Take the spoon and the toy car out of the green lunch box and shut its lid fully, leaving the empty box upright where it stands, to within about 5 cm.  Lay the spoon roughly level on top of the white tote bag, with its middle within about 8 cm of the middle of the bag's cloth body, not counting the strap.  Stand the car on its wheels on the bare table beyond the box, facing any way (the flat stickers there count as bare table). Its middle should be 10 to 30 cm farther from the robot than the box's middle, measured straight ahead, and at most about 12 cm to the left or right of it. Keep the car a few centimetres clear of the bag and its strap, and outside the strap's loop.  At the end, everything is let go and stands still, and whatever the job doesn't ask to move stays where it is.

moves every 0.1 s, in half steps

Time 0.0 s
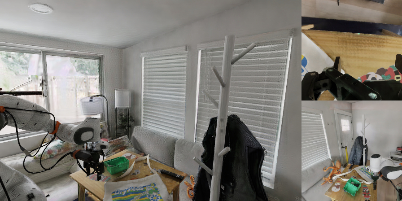C508 R421647464501600494415504552088e362540371

R507458513502504499500
R515416527502510499500
R522378538502514501500
R528354542502516501500
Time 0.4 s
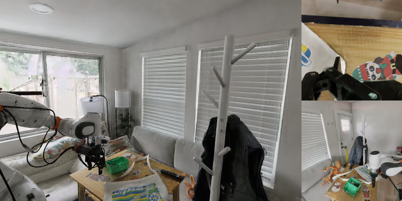C508 R423637467502600495417504555088e362540371

R529348542502518501500
R529348542503518503500
R530352544501518504500
R530356546502518506500
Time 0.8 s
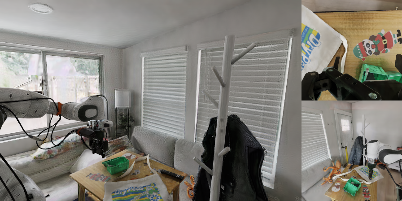C508 R427615473503600498421503561088e362539373

R529358548500520506500
R530360550500520506500
R530358552500518506500
R530358552500518506500
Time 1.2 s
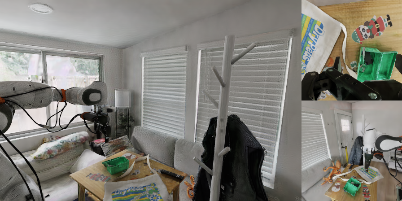C508 R431595479502600500427501568088e366538378

R523398540500514506500
R515438525497510505500
R508474514497506505500
R502488506497504505500
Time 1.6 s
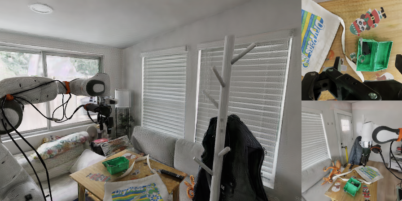C508 R433586483501600501429500571088e370536383

R501492502
R498490499
R498490501
R498492501
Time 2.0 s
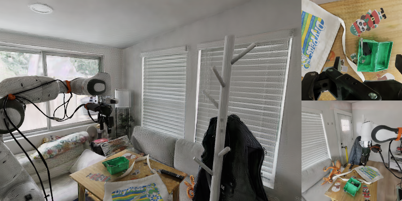C508 R434585483500600500430500571088e371536384

R497496503
R497500503
R497502503
hold
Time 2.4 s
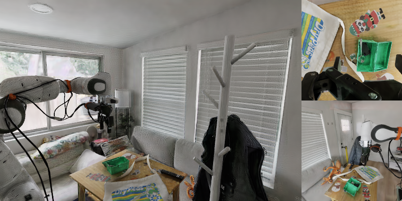C508 R433584484499600500430500572088e371536385

hold
hold
hold
R501530504500498500485
R503560510500496500485
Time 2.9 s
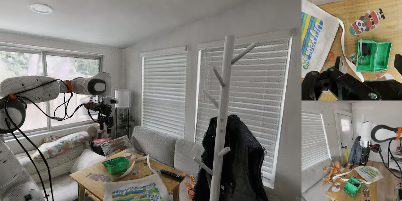C508 R433585484499600499430500571080e371536385

R504588514500494500487
R505576513
R505582513503494497485
R506584515505492497485
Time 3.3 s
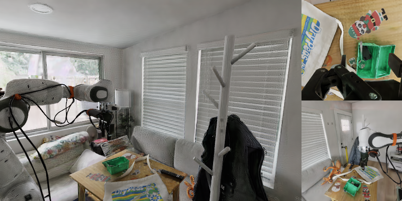C508 R434596486498600498430500571065e372536386

R506596517505492497488
R503576512503492497500
R503580512503490497484
R504584515505490497484
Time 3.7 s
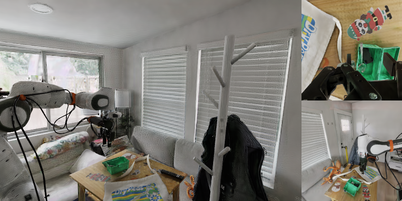C508 R434607488498600498429500570049e373536387

R504590515505490497487
R501576512505490497500
R501568510503490497485
R501558510505490497485
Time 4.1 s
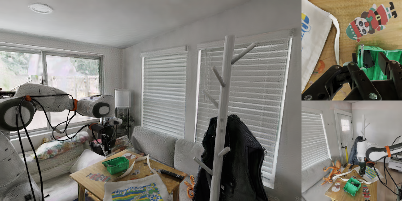C508 R435618489498600498428500569033e374536389

R501554510505490497488
R499548511505490497500
R498542509503490497500
R498536509503492497500
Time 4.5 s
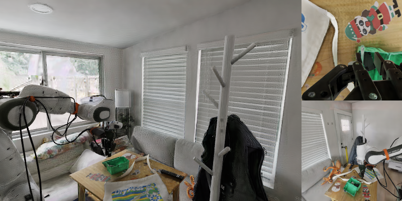C508 R435624490498600498427500568026e375535391

R498532509505492497500
R500530508505492497500
R498528507505492497500
R498528507505492497500
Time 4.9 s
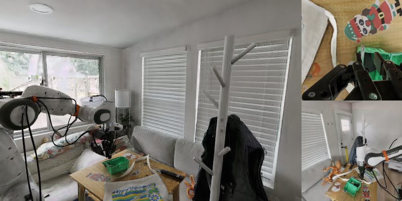C508 R436627491498600498427500568026e376535392

R497522505503492497500
R497518505503492497500
R497514505505492497500
R497510505505492495500
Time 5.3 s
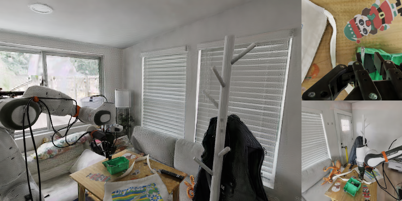C508 R436629491498600498427500568026e376535392

R497510503505492495500
R497510503503492497500
R498508499503494497500
R499504496501496498500
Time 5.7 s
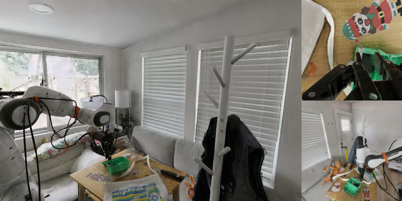C508 R435630492499600499425500566026e376535392

R501498496
R502496493
R503494495
R503496495
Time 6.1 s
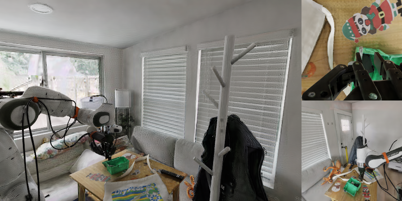C508 R435630492499600500425499566026e376535391

R503498497
hold
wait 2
R501522498
R501538498
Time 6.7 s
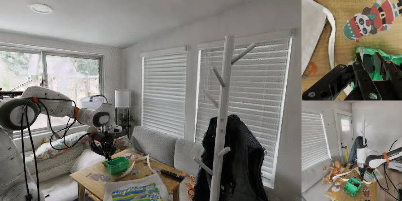C508 R435631491499600500425500566026e376535391

R501548498
R502548499
R503544503500498500500
R503536505
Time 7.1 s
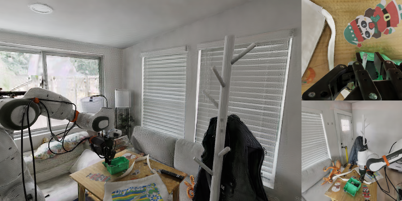C508 R435637490500600500424500565026e376535391

R503530505
R503526505
R504524507
R504524507
